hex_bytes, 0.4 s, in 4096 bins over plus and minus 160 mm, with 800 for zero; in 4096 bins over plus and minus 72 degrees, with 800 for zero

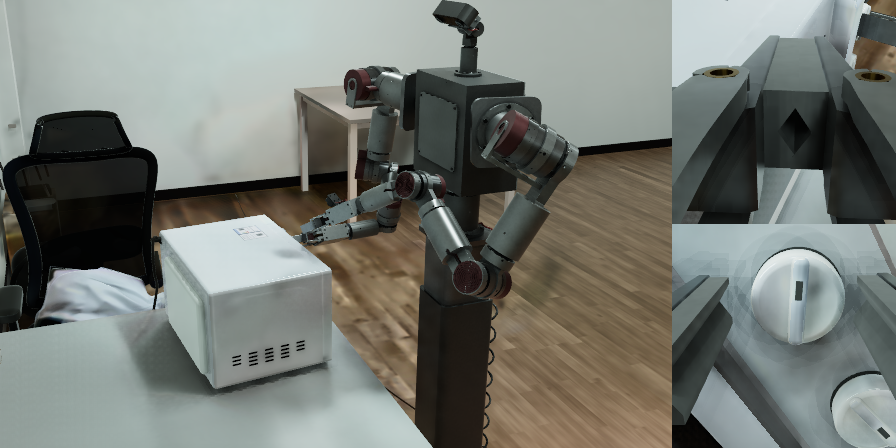R -160 798 2024, -90 0 -44, -38 51 77, 49. L -71 680 1842, -66 50 56, 65 0 76, 0. Camera 977, 0 34 94, 100 0 0

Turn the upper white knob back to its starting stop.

80180C83780980B7FDEB9800800800800800800FFF
